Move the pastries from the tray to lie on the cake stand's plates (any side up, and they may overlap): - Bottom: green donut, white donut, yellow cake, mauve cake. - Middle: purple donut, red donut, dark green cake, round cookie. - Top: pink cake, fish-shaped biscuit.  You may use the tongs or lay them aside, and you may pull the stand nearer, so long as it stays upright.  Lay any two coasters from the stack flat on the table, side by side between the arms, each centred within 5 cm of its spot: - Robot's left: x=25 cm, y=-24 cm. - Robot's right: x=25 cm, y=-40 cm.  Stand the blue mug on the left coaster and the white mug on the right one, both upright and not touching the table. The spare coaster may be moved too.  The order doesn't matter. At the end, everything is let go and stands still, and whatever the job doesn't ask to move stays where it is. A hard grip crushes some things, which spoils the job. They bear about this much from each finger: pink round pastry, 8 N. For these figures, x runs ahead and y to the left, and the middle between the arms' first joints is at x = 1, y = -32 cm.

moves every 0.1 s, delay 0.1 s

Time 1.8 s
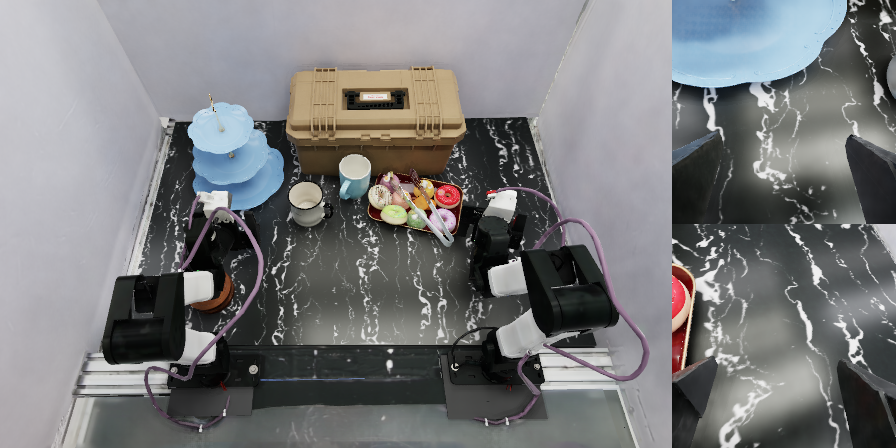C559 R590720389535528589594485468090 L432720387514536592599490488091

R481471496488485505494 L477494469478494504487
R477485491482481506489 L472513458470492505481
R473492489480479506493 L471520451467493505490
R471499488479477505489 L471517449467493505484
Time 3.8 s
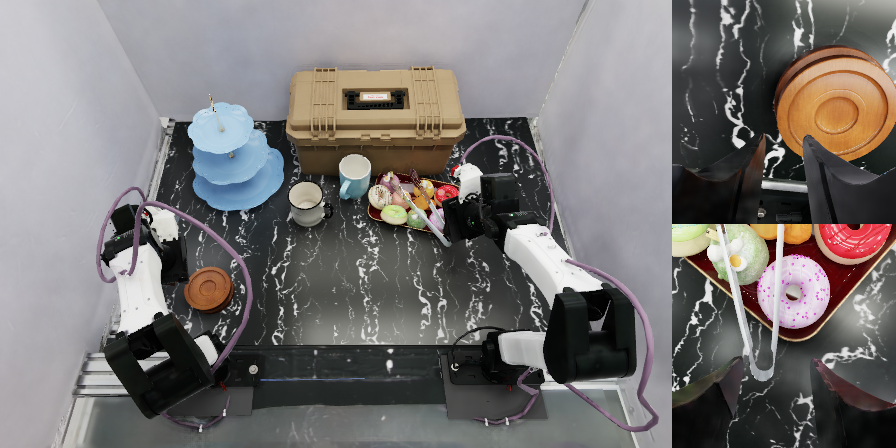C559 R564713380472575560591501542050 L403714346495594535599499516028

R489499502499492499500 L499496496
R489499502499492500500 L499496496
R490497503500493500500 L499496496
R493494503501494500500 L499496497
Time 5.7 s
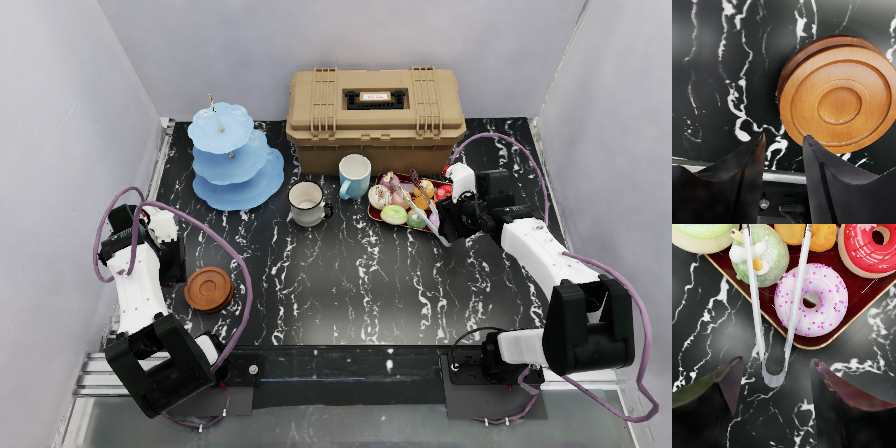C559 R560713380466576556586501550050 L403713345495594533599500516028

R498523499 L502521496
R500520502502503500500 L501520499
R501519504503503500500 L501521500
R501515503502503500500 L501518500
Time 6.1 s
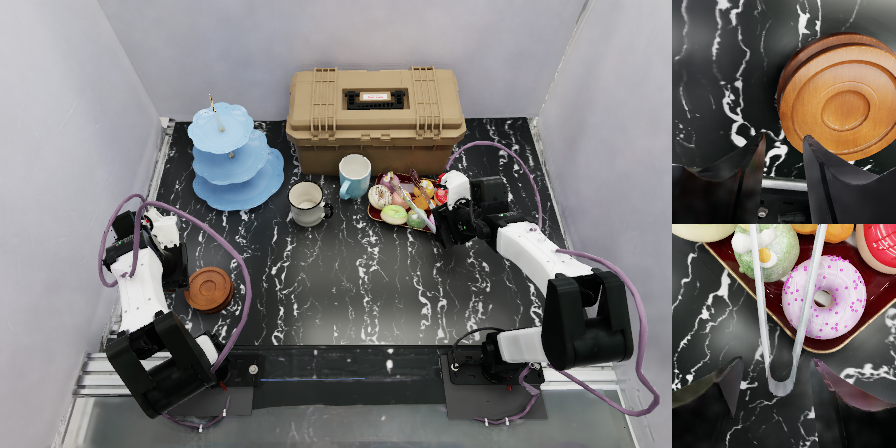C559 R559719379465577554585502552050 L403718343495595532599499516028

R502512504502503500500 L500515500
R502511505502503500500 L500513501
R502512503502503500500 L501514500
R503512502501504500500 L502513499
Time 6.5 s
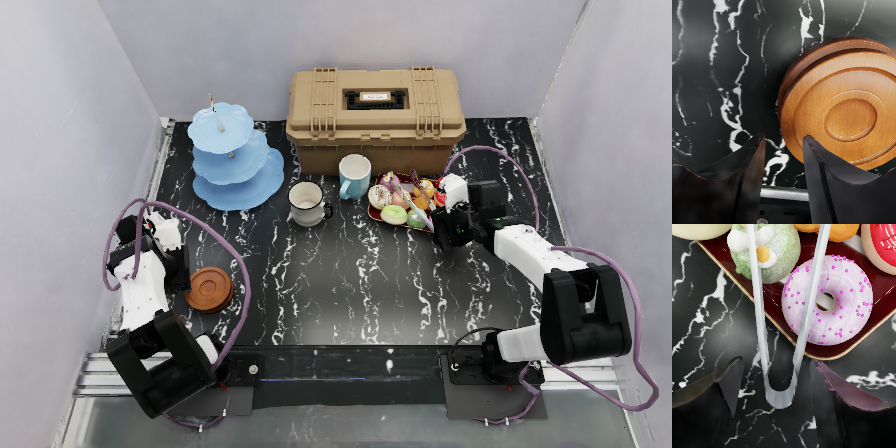C559 R558722379465576555585502552050 L403721344495594533599500516028

R503509501501503500500 L502514498
R503506502501503500500 L502516498
R503505501501503500500 L502515498
R503505500501503500500 L503513498
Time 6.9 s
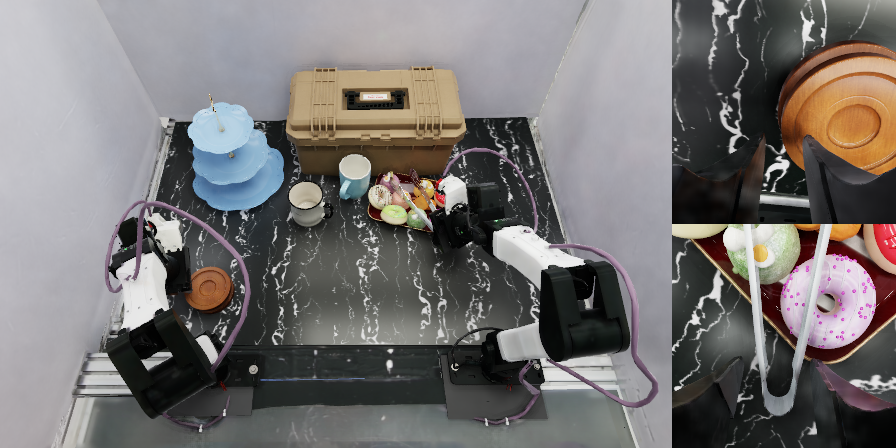C559 R558724379465576555585501552050 L403722344494594534599500516028

R503505500501504499500 L502510499
R503505500500504499500 L502508498
R503504500500503499500 L503509498
R502501501 L503509497
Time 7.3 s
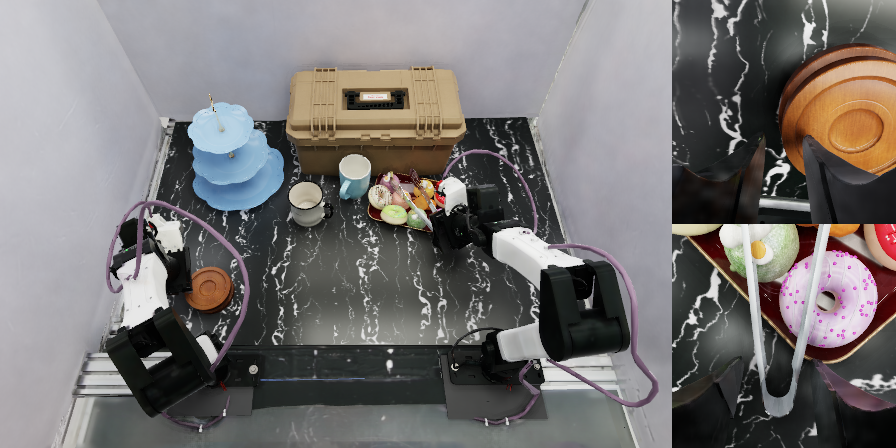C559 R559725379466576556586501551050 L403723344494594534599500516028

L503507497
L502504499
L502504499
L502504499
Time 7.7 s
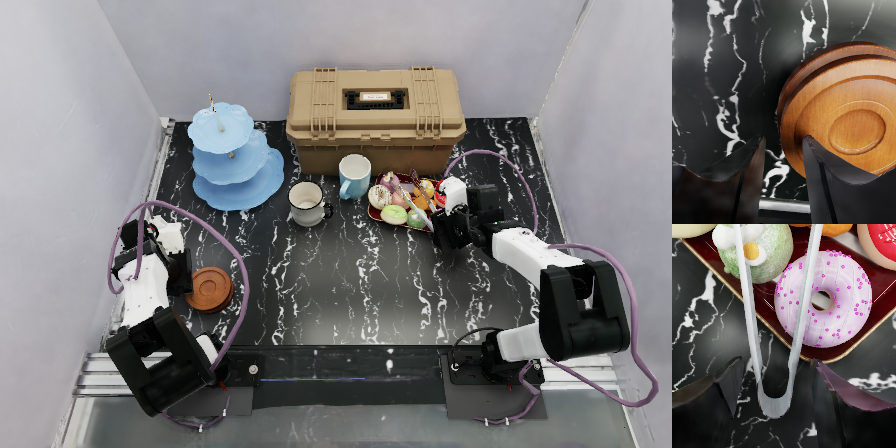C559 R559725380467576556587500550050 L403724344495594533599500516028

L502504499
L502504499
L502504499
L502504499
L502504498
L502504499
L502504499
R500501500500500500460 L502503499499500499472
R500501500500500500460 L502504499499500499472
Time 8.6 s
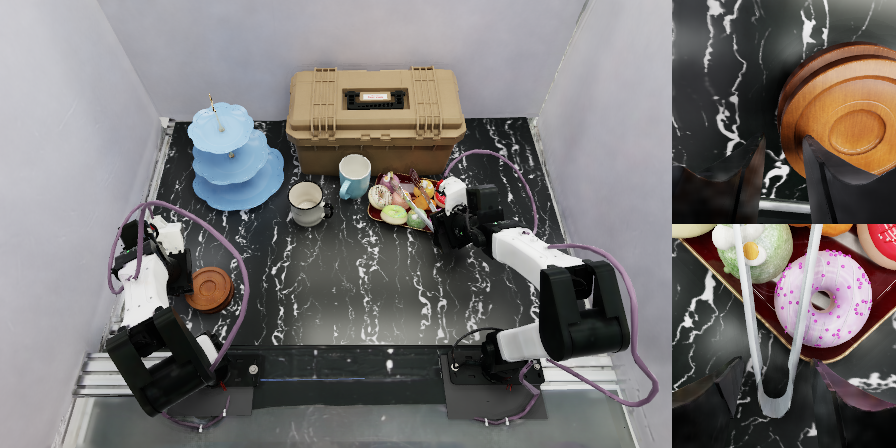C559 R559725380468576556587500550044 L403724344495594534599499516023

R500501500500500500463 L500504498499500500483
R500500500500500500481 L500504497498500501489
R500500500500500501481 L500504497498500501489
R500500500500500501481 L500504497498500501489
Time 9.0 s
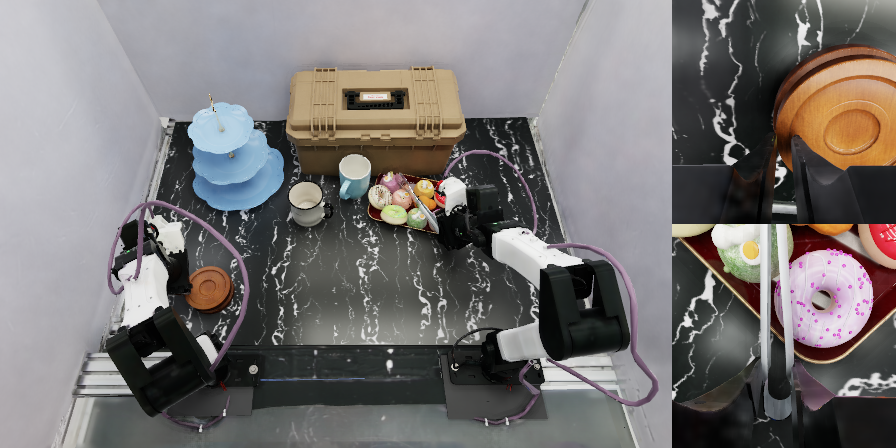C559 R559725380468576556587500550020 L403724344496594535599499515012

L499504496
L499504496
R500494500 L499493496
R500488500 L500482497
R500477500 L500474497
R499465500 L499466497
R499463500 L498470499
R499466503 L499477499
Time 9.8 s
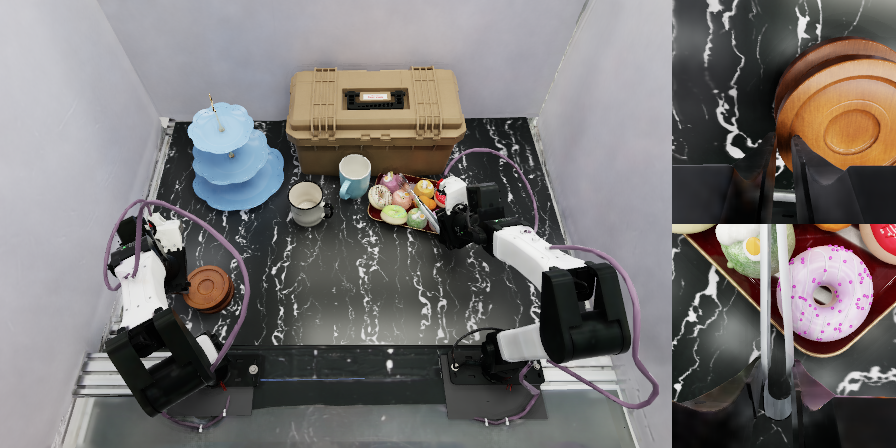C559 R559722379468577555587501550020 L403720344496594533599499516012

R499472503 L501485497
R499477502 L500487498
R499475503 L499487500
R499475506504500501490 L498486501
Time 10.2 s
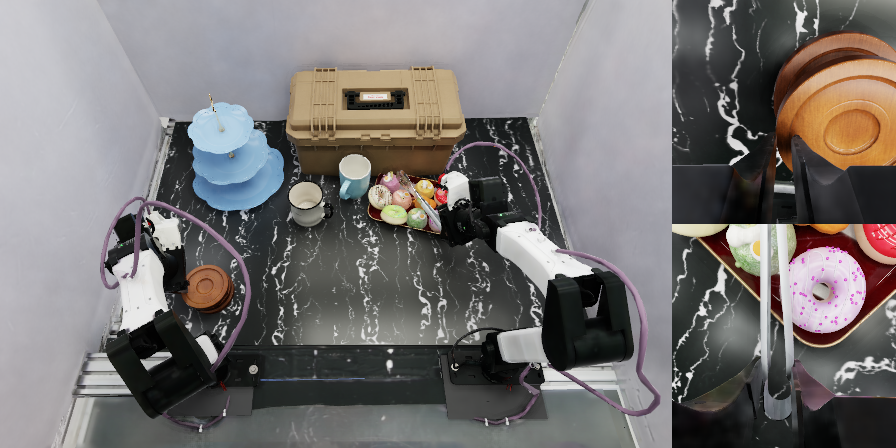C559 R559719378468579553587502550020 L404719343497595532599498516012

R498476507505500501490 L498488502
R498478508506500501490 L499492501
R499480507505500501490 L500497500
R499480508505500501490
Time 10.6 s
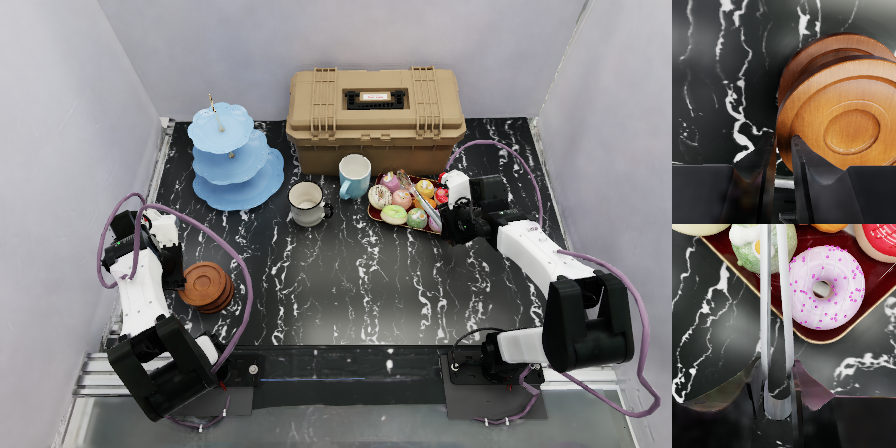C559 R559718378468579553587502550020 L403716343495594533599500516012

R498480508505500501490
R499482508506500501490
R499488505504500501490
R500496501
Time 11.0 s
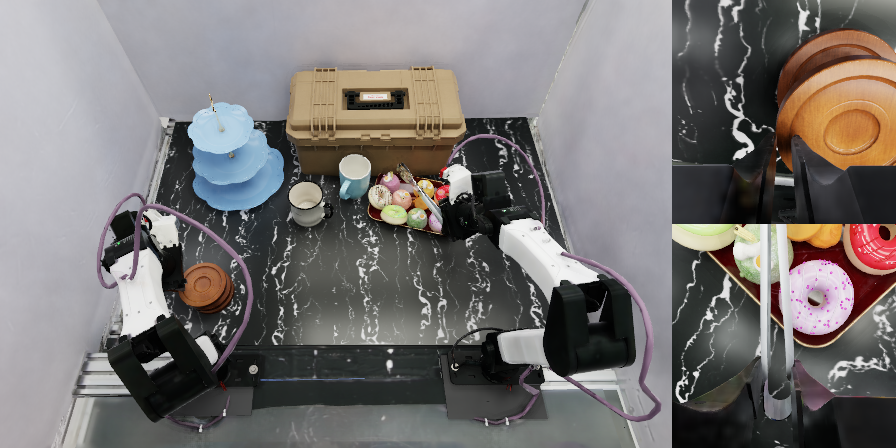C559 R559713379468576556587500550020 L403716343495594532599500516012

hold
hold
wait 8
R509503496500504500490 L513501503500502500490
R518505492500509500490 L526501506500504500490
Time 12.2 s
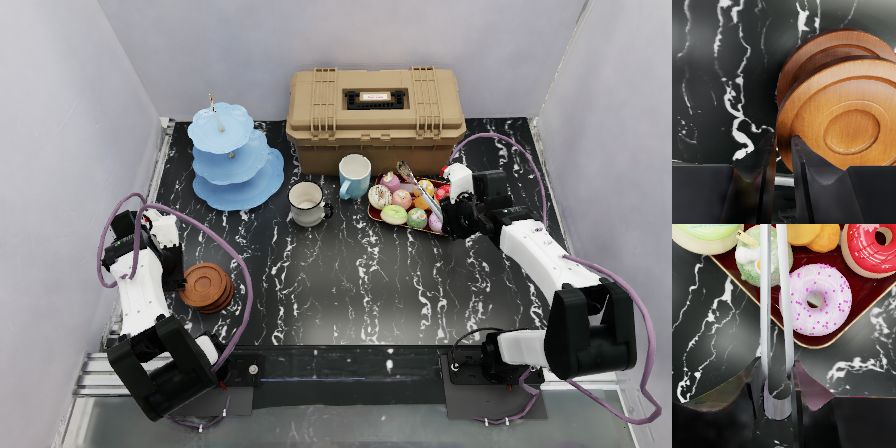C559 R559712379467576557587500550020 L403716343495595532599500515012

R528506487500513500490 L539502508501506500490
R535507483500516500490 L543503506501505500490
R538507482500518499490 L543505504500503500490
R539507482500518498490 L543509502499502499490
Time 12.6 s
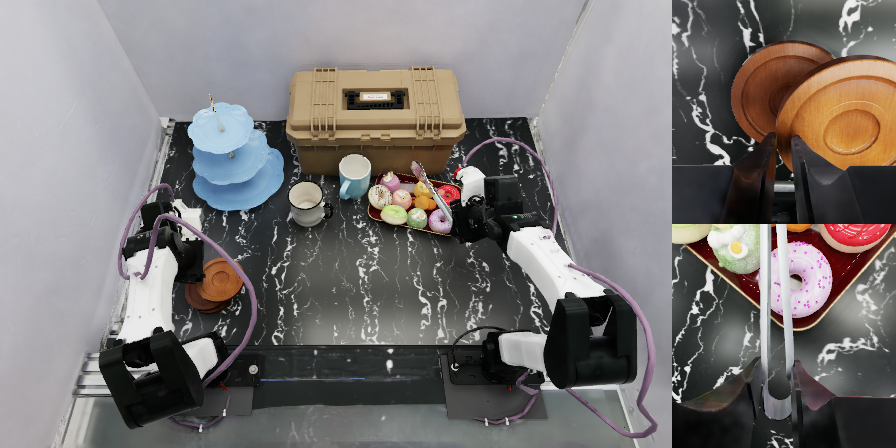C559 R566713377472575560592502540020 L415715347499594534600500503012

R539509481499518498490 L542511501498501499490
R540510481498519498490 L542512502498501499490
R528509484498514498490 L526511500498498500490
R528510486497514498490 L526510501498498500490
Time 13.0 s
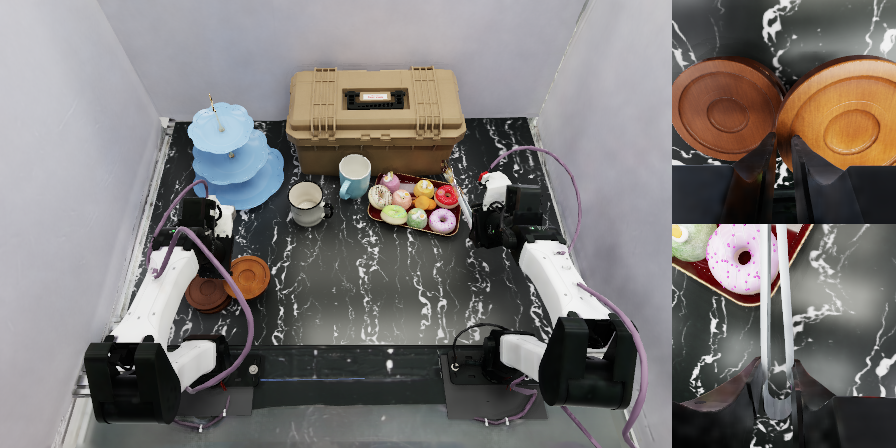C559 R575712375481574565597502526020 L429715349502594534600500494012

R530511487497514498490 L528508503499498501490
R536512486497517498490 L538508506499502501490
R529512487497514498490 L528506506
R528513493498514498490 L527502510502499500490
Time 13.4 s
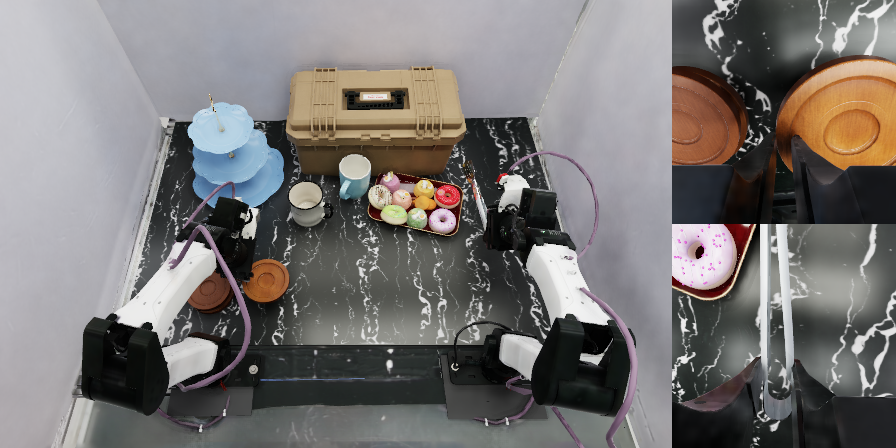C559 R585713373491575566599502511020 L441718349505595530599499486012

R530515500498514498490 L529499513504499500490
R537518505498517498490 L539500514503503500490
R531517505499514498490 L530500511
R526516507500511497490 L528501511502500500490
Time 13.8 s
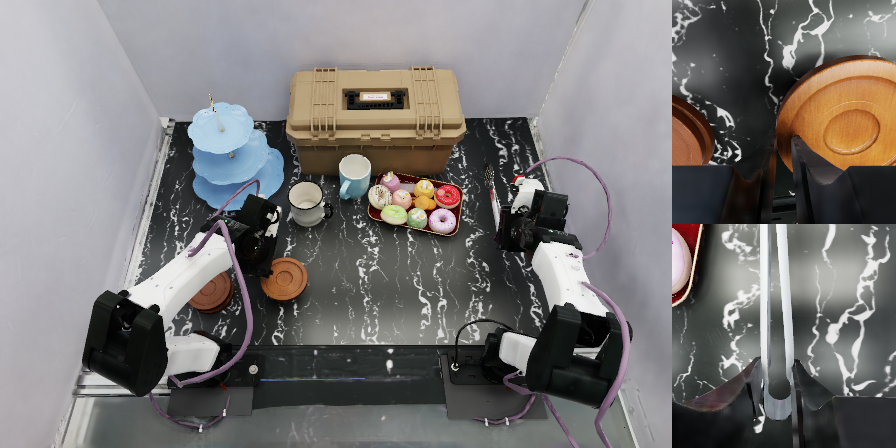C559 R593717373499577564600503498020 L452719352506595530598499480012

R522514510502510496490 L530501511503501500490
R525518512502511497490 L539501513503503500490
R521516508501509497490 L530501510502502500490
R516517504502507497490 L529501511502501500490
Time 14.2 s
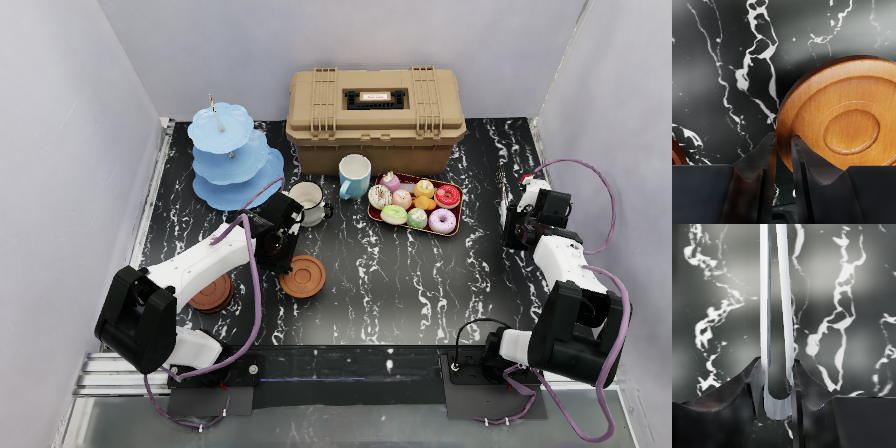C559 R598721376504577564599503490020 L463720354508595530597499475012

R510518501502505496490 L530500511502502500490
R508522500502504497490 L538501513502504500490
R507520498500503497490 L529502508502503500490
R507516498501503497490 L528502509502503500490
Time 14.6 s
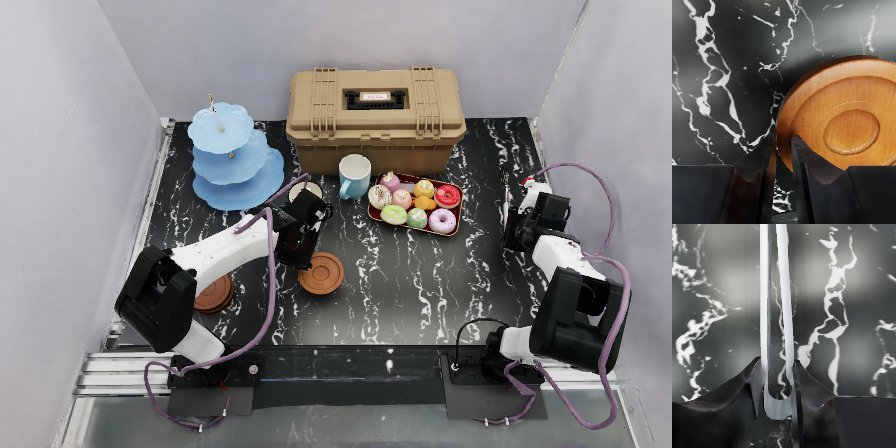C559 R600725377506577564599503488020 L474720357510595529595499469012

R507513499502503497490 L529501509502503500490
R507514498501503497490 L539501512502504500490
R506513497500503497490 L529502508501503501490
R506510496500503497490 L528502508501503501490
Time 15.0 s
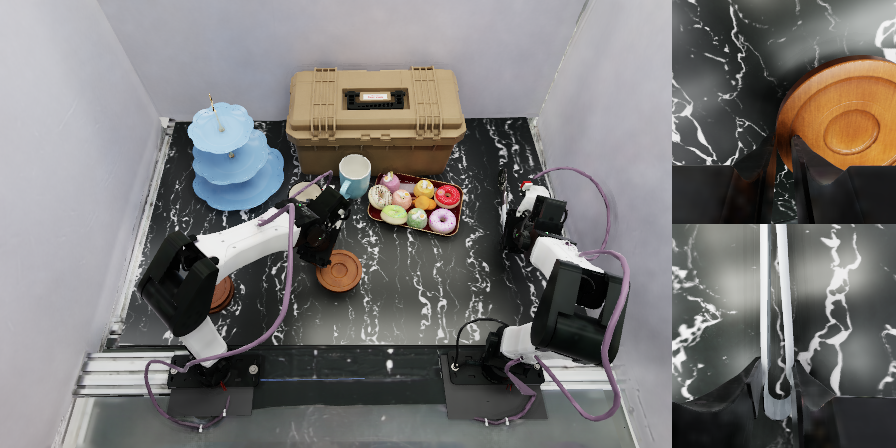C559 R600728378506576565599503488020 L483720359512595529593499464012

R506507496500503497490 L529501509501503501490
R506506495500503497490 L537501511501505501490
R505506495500503497490 L526503505501504502490
R505507494500503497490 L523505502500504503490
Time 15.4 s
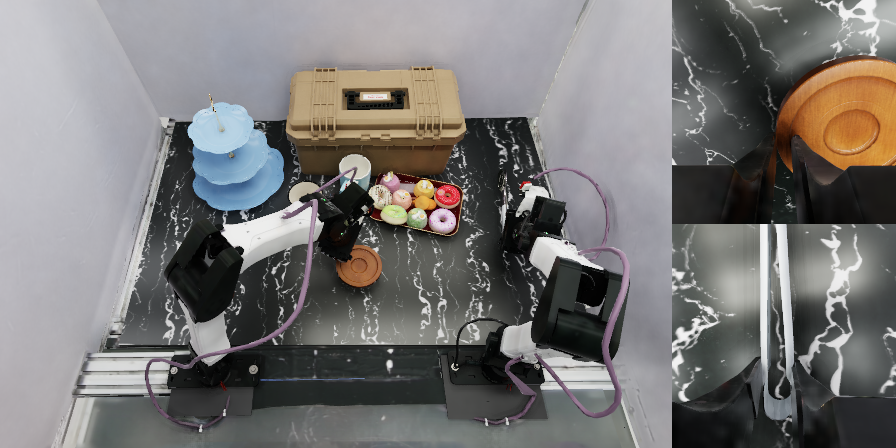C559 R600729378506576565599503487020 L497721363516594530590498457012

R505505495499503498490 L523504503499504503490
R504502497 L530502508500505502490
R503499500 L524503505500504502490
R502499501 L515508500499504503490
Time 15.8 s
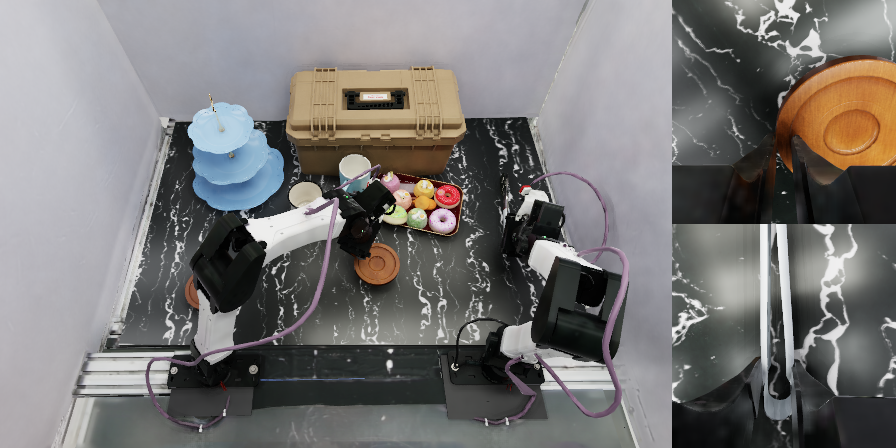C559 R601731376509576564599501485020 L508722366518594530588498453012

L508510499499503504490
L508511501499503504490
L506510501499503504490
L501511500499503503490
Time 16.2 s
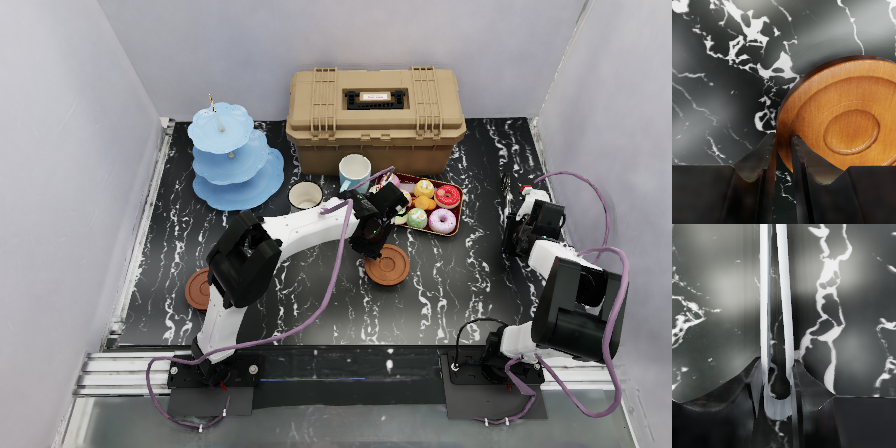C559 R601730377510576564599500485020 L513724366519594529587498450012

L497510499499502503490
L495510499
L495511499
L495513499
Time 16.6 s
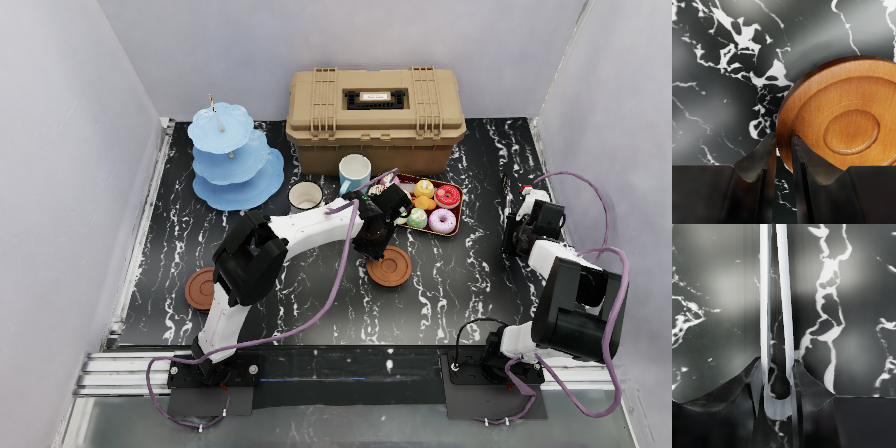C559 R602730377510576564599500485020 L515726366518594528586499449012

L495514499
L495515498
L493514498
L493512497
